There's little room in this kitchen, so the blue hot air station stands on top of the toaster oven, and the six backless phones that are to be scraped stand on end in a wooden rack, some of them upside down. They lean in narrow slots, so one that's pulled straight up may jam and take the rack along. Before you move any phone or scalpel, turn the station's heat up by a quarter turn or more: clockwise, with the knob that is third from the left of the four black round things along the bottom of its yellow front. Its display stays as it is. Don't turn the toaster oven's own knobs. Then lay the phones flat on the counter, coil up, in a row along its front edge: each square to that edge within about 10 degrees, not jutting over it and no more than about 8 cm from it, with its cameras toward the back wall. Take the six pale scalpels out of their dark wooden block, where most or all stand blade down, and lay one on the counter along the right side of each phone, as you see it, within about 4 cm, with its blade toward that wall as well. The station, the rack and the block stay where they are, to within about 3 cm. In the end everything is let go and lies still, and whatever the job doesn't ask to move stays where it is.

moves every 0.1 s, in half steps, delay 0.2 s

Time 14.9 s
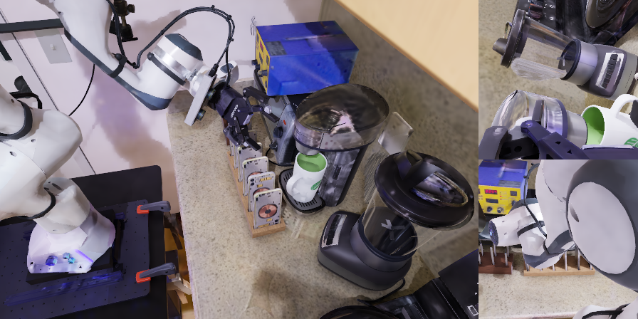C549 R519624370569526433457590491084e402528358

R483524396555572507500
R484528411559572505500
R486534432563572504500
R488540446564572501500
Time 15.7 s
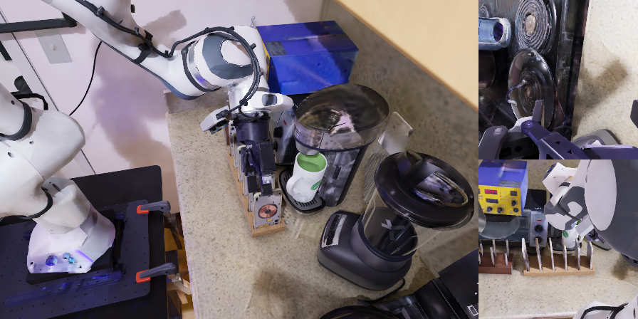C549 R510632334506567426478573564084e407528352

R506552515564572503500
R510550522563574505500
R513548531562572508500
R518546536561572511500
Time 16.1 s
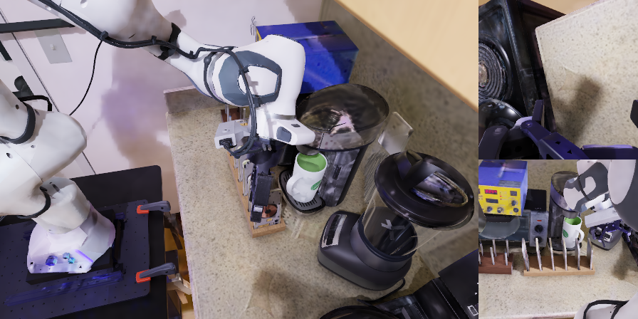C549 R507640331481586452505550587084e414528345

R522542541561570515500
R525540544562570517500
R532536545563568519500
R538534547562568521500
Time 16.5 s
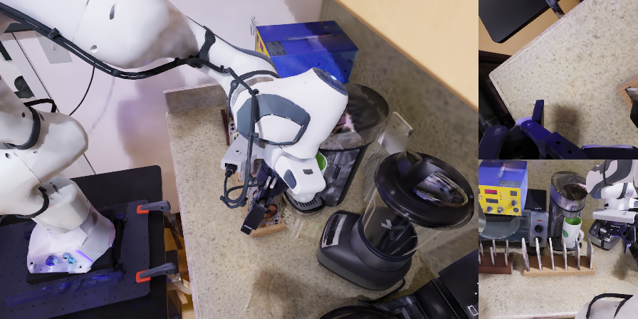C549 R506648333463592488536525590084e423531335

R544532546562566523500
R549530544563564525500
R556528539562562528500
R562528532562562528500
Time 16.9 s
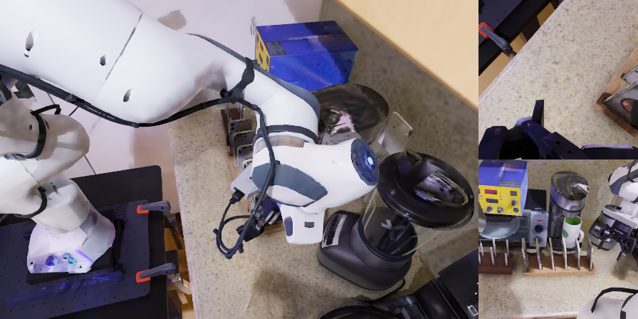C549 R507655338455584529562507578084e432538322

R571526519563562530500
R577526506563562530500
R581524496563560530500
R584524488563558530500
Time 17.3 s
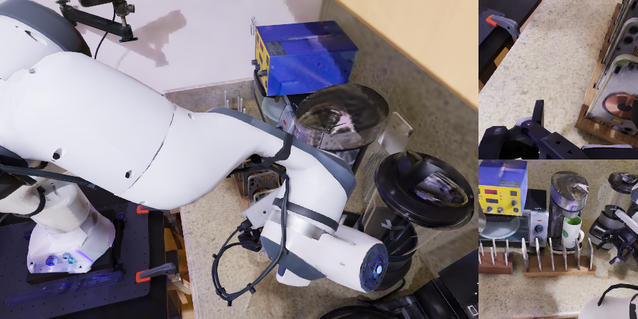C549 R511661341457563565583498556084e441549308

R571520502550546524500
R558518519538536518500
R546508521522522510500
R540494517511514504500
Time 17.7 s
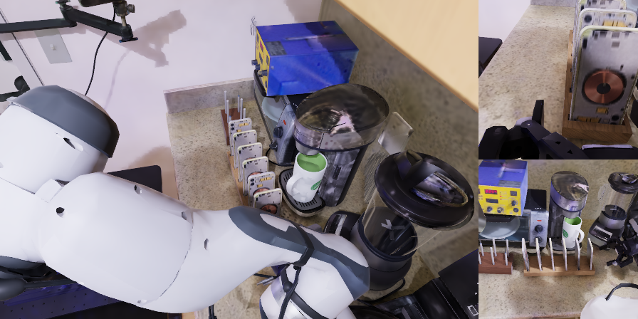C549 R517666341470535589595499532084e446564294

R535484506503508501500
R533480501500508500500
R532482499499506498500
R528484499499506498500
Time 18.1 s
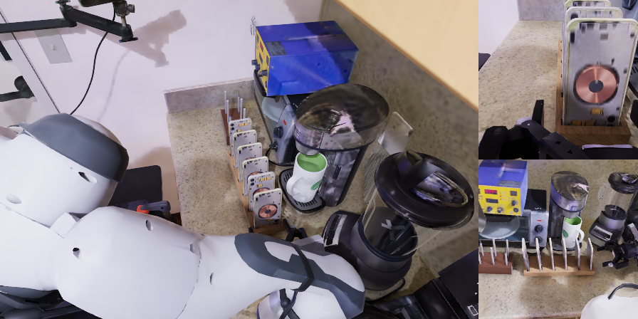C549 R519669343474528592596500527084e447570291

R522488499
R513492499
R504498498
hold
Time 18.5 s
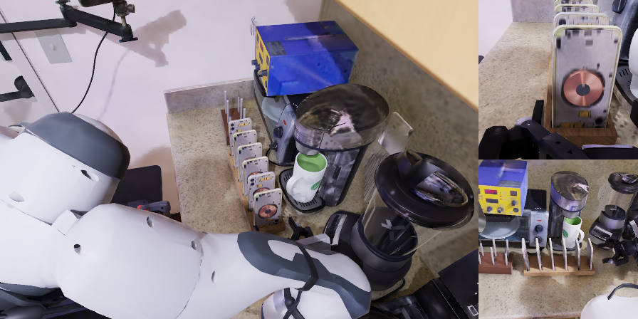C549 R522667343476527593597499525084e448570292

R497502497
R497500497
R496500500
R496500500
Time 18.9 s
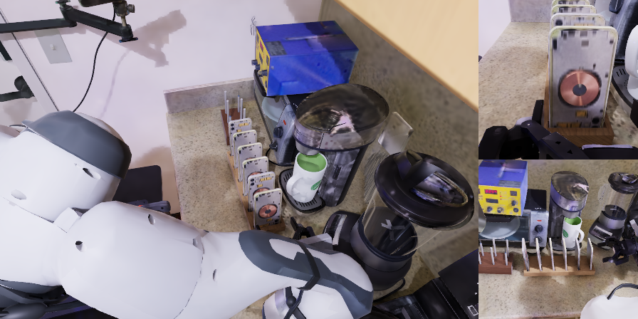C549 R523666343476528593597500525084e448569292

R496500502
R496500502
R496500502
R496500502
R491504515
R486508528
R486510539
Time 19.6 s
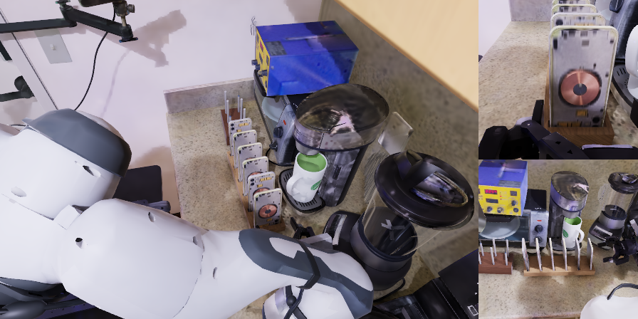C549 R523666343476528593597500525084e448569292

R489514544
R494516542496502495500
R496516541496504495500
R497512534495504493500
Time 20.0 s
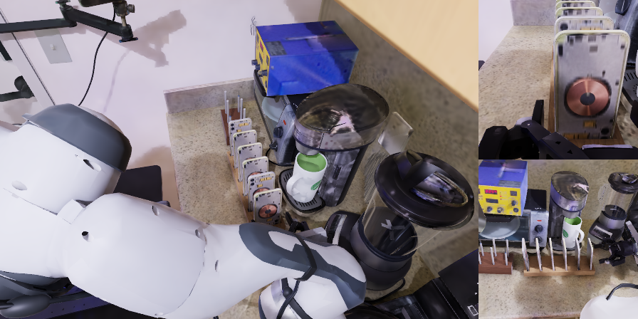C549 R520667347475526593597502526084e448568293

R499512529497502493500
R503508523497502493500
R505508517498502494500
R507506512499502494500
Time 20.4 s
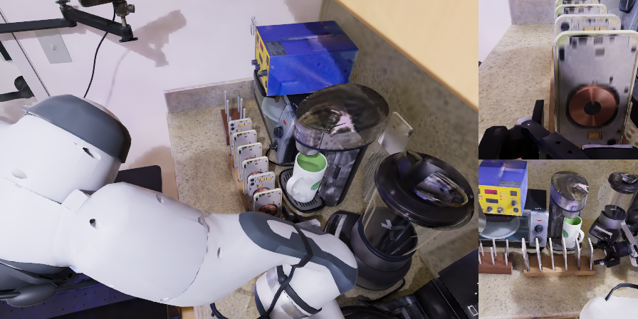C549 R518669352475527593597502525084e448566295

R507506512499502494500
R507506512499502494500
R507506512499502494500
R507506512499502494500
R507506512
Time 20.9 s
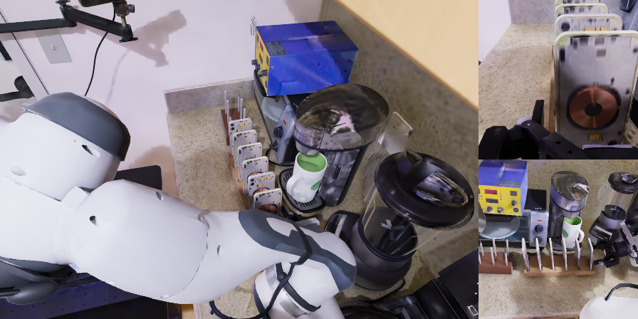C549 R518669353475528593597502525084e448566295

R506506513
R503502503
R502500495
R502500490
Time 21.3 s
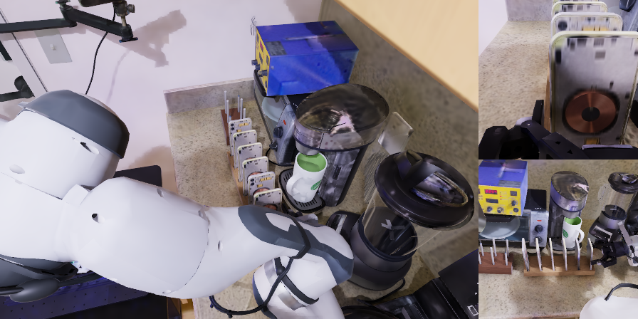C549 R519669355476529593597500525084e448566296

R502500490
R502500495
hold
hold
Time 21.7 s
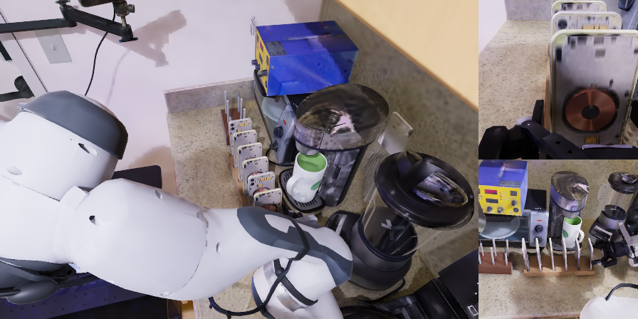C549 R519670354477529593597500524084e448565295

hold
R503498501503498501460
R503500501503498501460
R504498498505498502460
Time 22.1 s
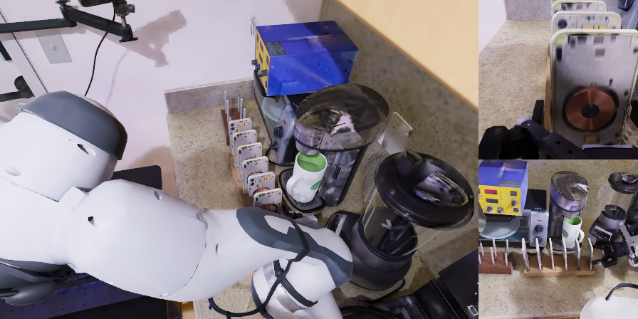C549 R519670354478529593597500524083e448566295

R501500497505498502460
R501498497508498503460
R500496496510498502460
R500488496511498504490
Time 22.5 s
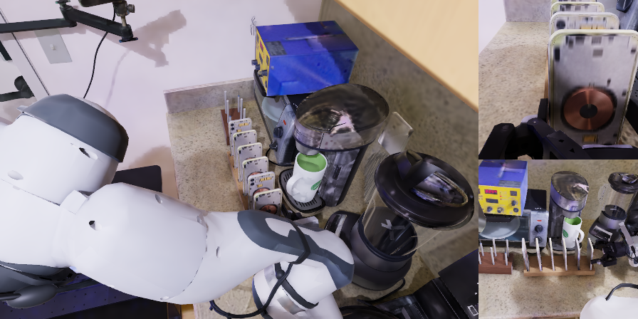C549 R520669354478528593597499523076e448566295

R498482494512498503490
R496470495512498503490
R496458495511498504490
R497444497508498503490
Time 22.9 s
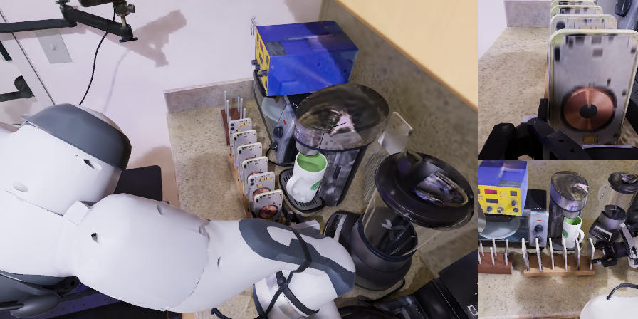C549 R520669354477524594597499524076e448568293

R499432498505500502490
R482432493489496494490
R460434487472492486490
R434450483455482476490
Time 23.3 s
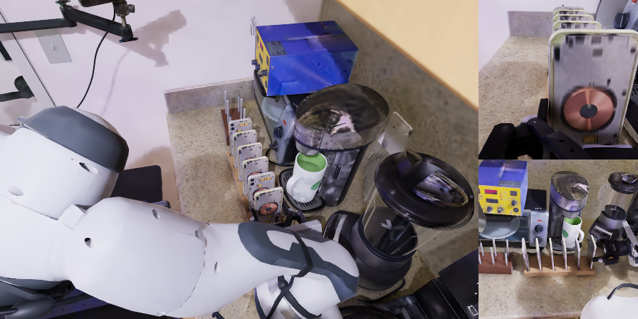C549 R520664353476520595597498525076e447567293

R411468480441474464490
R395490480434466459490
R387502481433460455490
R385516482436452453490
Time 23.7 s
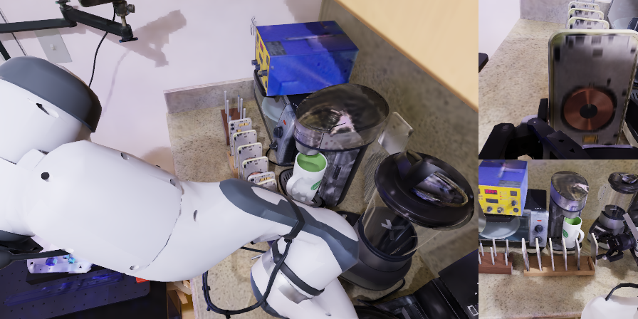C549 R516658352473534590595491531076e442557298

R385524480440446452490
R390534482444438450490
R395538484447434449490
R404540489450430450490
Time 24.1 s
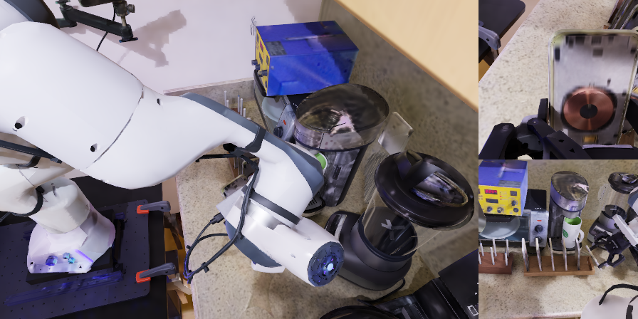C549 R502660351466566567579481558076e431539315

R411542491452426449490
R421544495455422447490
R431546497457418447490
R446548501459416446490
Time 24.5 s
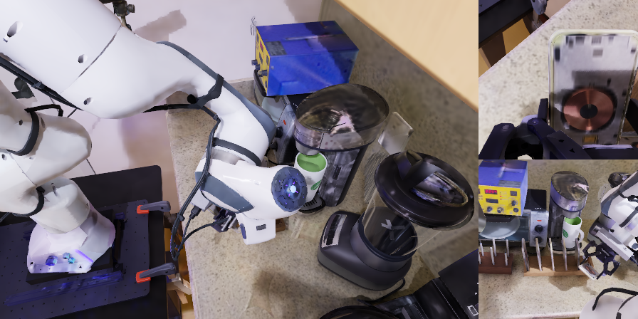C549 R491666354466583544553478582076e423532330

R456550504459416446490
R472558516462420447490
R483564527467422449490
R492566523478446459490
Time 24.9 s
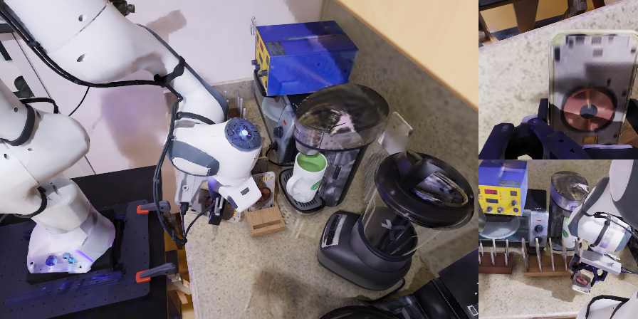C549 R483676360480597515505486599076e413528346

R498568516489470470490
R503560512501490478490
R507552512508500483490e586524411
R506538513511504491490
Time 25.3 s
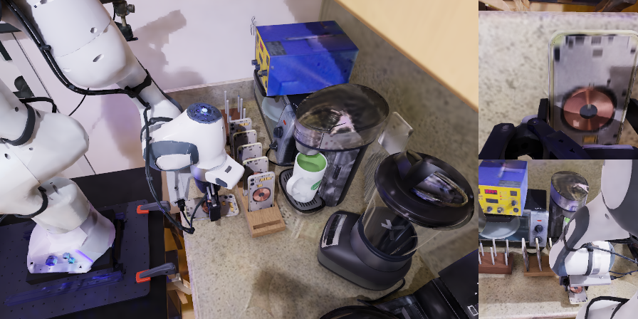C549 R480685362498600496474503597076e414529347

R501524517511504495490
R505510517507502497490
R506502515
R506498515
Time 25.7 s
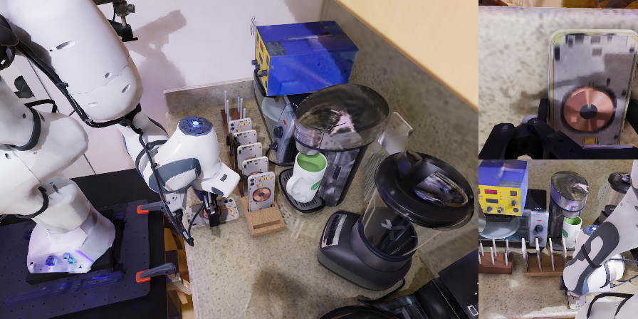C549 R480690362502600499475501597076e423531337

R508498514
R508498508
R507498501
R506498498
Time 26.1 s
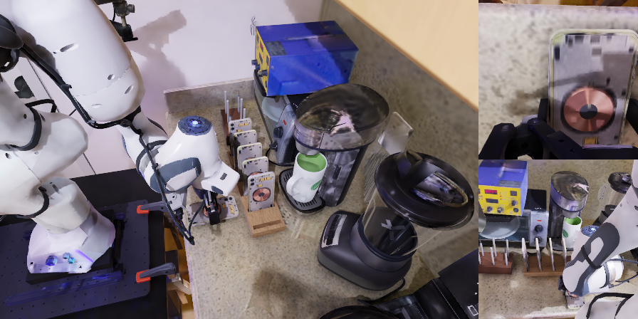C549 R480690364503600500474501597076e424531337

hold
hold
hold
hold
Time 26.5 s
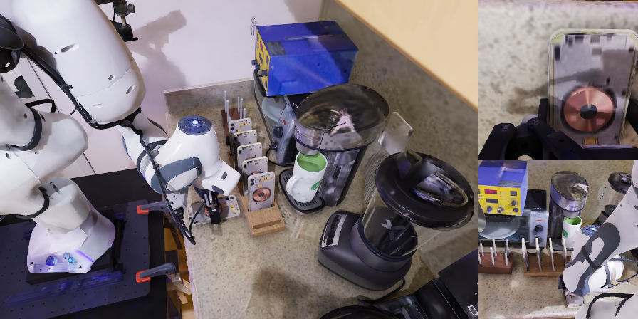C549 R481690364504600501475500597076e424531337

R499500498500500500514
R499500498500500500508
R499498498500500500508
hold
R499492498499500503500
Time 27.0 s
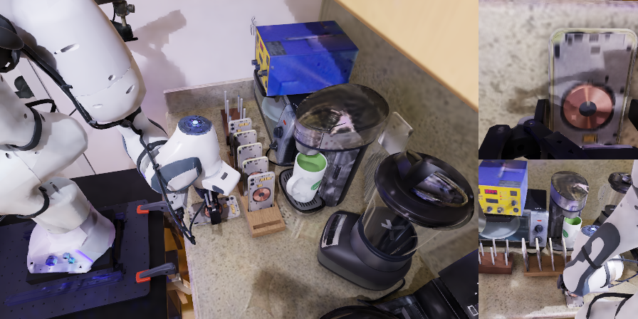C549 R481690364504600501475500597083e424531337

R500486500
R504476498497498508500
R506470493494498511500
R511458491490496517500
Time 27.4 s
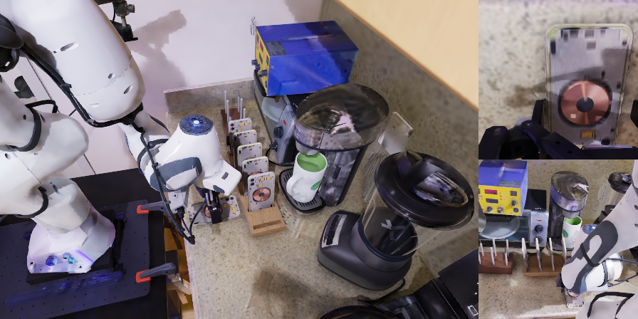C549 R482690365504600502476499597084e424531337

R517450493489494520500
R512442488504504520500
R506438484519514520500
R503434471536526522500
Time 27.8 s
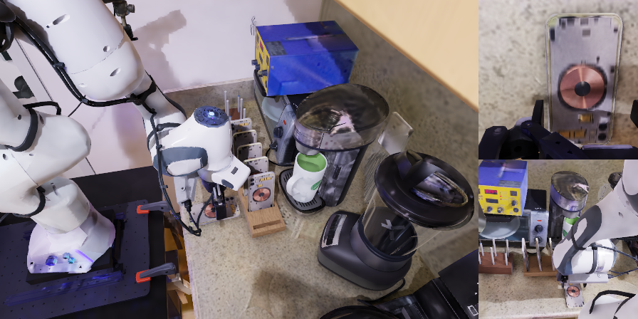C549 R485684365496600502478498598084e418529342

R504430463546534521500
R512432458552540525500
R517436460556542528500
R529446466558546534500
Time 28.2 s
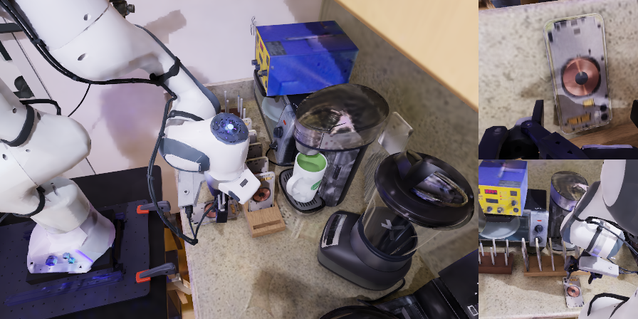C549 R486677362488598516492483598084e412528348

R538454473560548537500
R551468482560550544500
R563476490561554550500
R577488497558552558500
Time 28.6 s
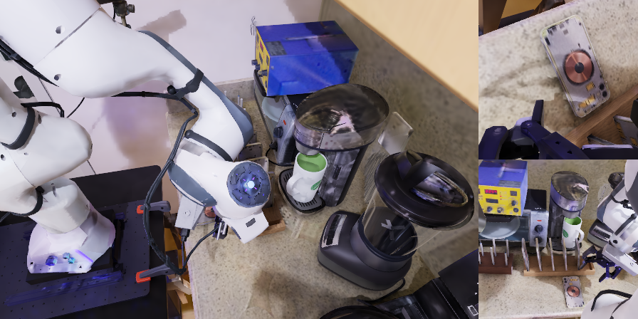C549 R489667352481587546523459588084e416529338

R584494498554550564500
R594502505550548570500
R599508512548546575500
R596512522544542581500
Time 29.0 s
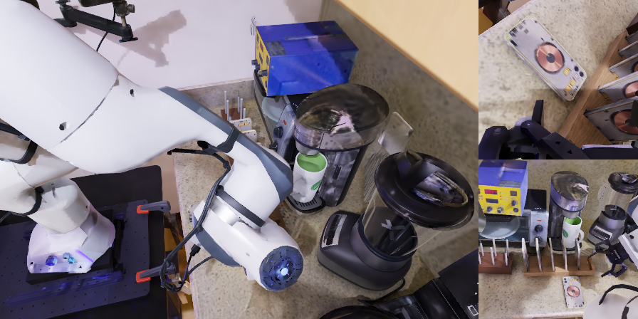C549 R500664349479567571558450564084e427538316

R596516530540538587500
R581514537534534590500
R568510541533532591500
R543510549525522568500
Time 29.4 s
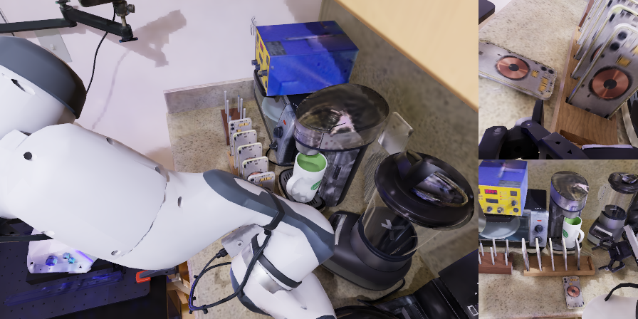C549 R512667349477543587587469538084e440554299

R521512554518512547500
R507502543511504526500
R504490529507500517500
R505482515504500509500
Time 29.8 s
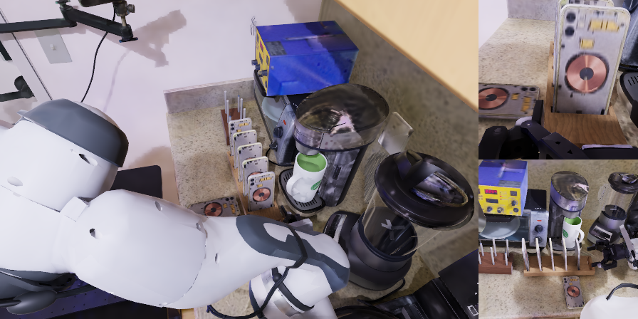C549 R518672355478527594597495525084e448567294

R506480508505500507500
R504480509504500505500
R502482510504500505500
R499486509
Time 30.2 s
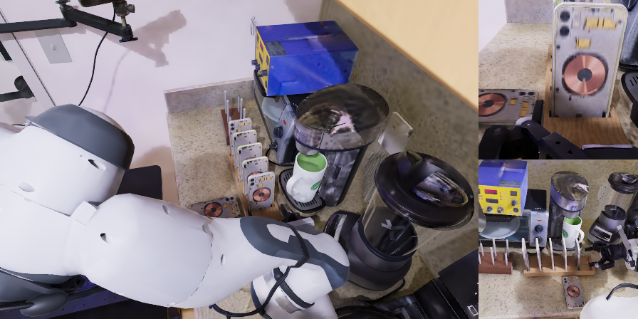C549 R519672357477525594597498524084e449569294

R498490505
R499494503
R497496499
R497498497
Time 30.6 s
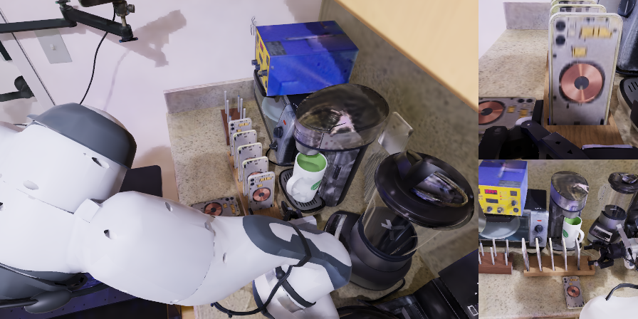C549 R519670358477523595597499524084e450569294

R497498497
hold
hold
hold
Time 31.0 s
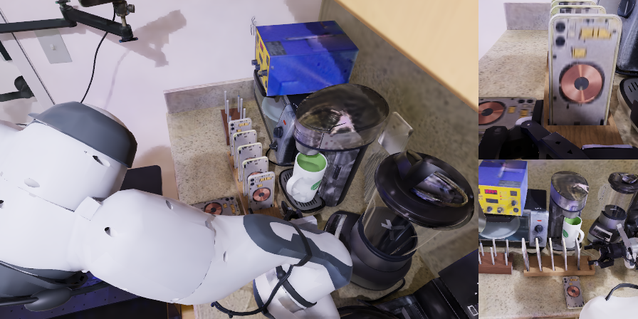C549 R519670358477523594597500524084e450569295

hold
R497500503
R497500503
hold
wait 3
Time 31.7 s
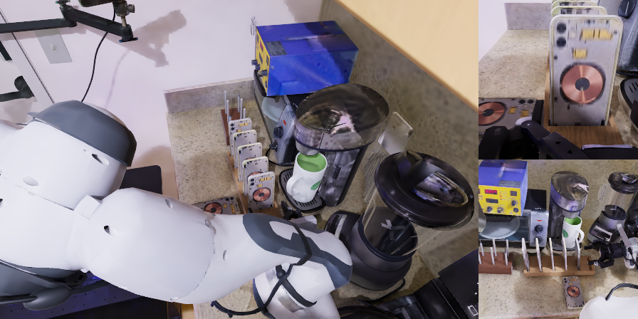C549 R519670358476523594597500524084e450568295

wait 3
R496508511
R492514521497500499500
R489520531495500498500
R492522536492500497500
R494520537494500496500
R495518535496502495500
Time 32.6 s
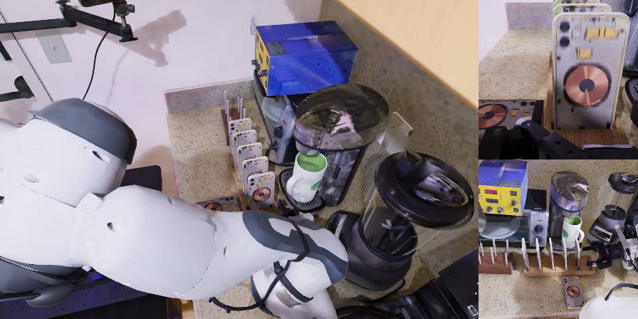C549 R517671360476523594597501524084e450568296

R497516528496502495500
R499516522498502494500
R500512515498500494500
R503510512499500494500
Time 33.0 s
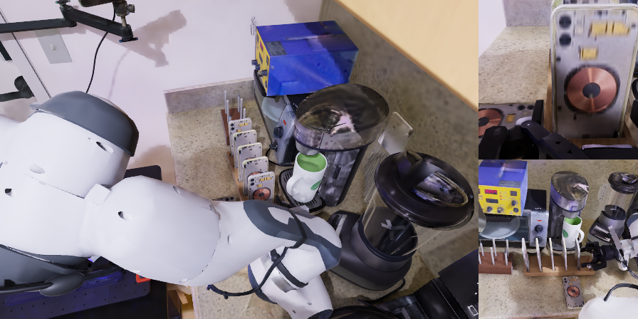C549 R516674365476525594597502524084e451567297

R504506509499500494500
R505506507499500494500
R505504507499500494500
R504504505499502494500
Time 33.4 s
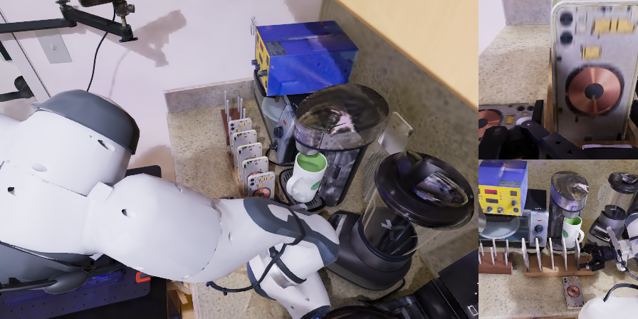C549 R515674367476526594597503524084e451567298

R506504504499502494500
R503502503
hold
hold
hold
